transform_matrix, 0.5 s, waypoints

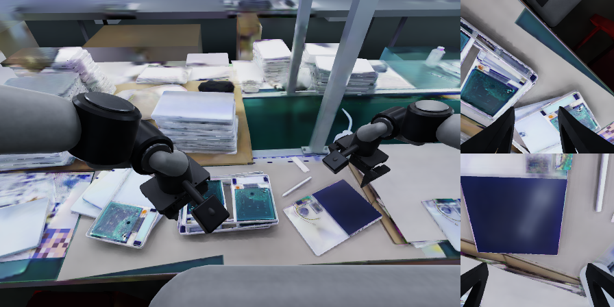R 460 -269 124, 0 -5 -100, 89 46 -2, 90. L 297 150 207, 1 1 -100, -71 71 0, 40. Base. Camera 63 60 600, 70 0 -71, 0 -100 0
right matrix: -0.463 0.887 -0.001 0.460 0.886 0.462 -0.049 -0.269 -0.043 -0.023 -0.999 0.124; gripper: 0.090
left matrix: -0.708 -0.706 0.006 0.297 -0.706 0.708 0.006 0.150 -0.008 0.000 -1.000 0.207; gripper: 0.040
base: 0.000 0.000 0.000

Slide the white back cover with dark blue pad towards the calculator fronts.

right matrix: -0.441 0.888 -0.132 0.469 0.898 0.433 -0.082 -0.271 -0.016 -0.155 -0.988 0.068; gripper: 0.089
left matrix: -0.709 -0.706 0.007 0.298 -0.706 0.709 0.006 0.150 -0.009 0.000 -1.000 0.207
